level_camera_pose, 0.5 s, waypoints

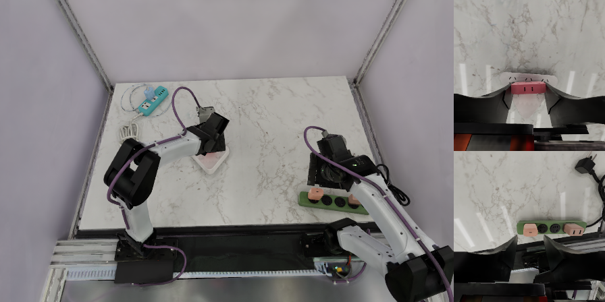R 284 823 377, 8 88 47, 99 -1 -15, 59. L -93 887 559, -9 77 63, 99 2 12, 65. Camera 956, -2 86 52, 100 3 0
R571706344508588547599499485059 L477722390491577563599502512065

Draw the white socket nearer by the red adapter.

R571706344508588548599500485059 L499722380480578560596502529024
